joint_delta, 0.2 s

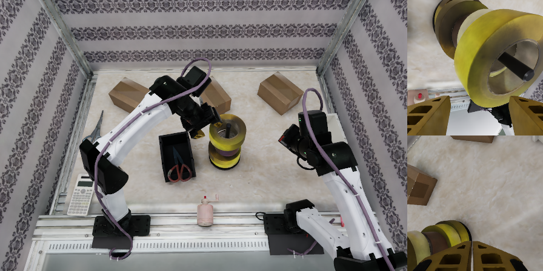R joints 13 49 59 -60 5 48, 228 -267 240, 64 6 -77, -45 -78 -44, 0. L joints -40 104 112 -77 20 -65, 252 -13 258, 2 -47 -88, 31 -84 45, 50. Camera -169 3 961, 49 1 -87, -1 -100 -1

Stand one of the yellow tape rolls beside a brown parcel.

L488496467538496486499
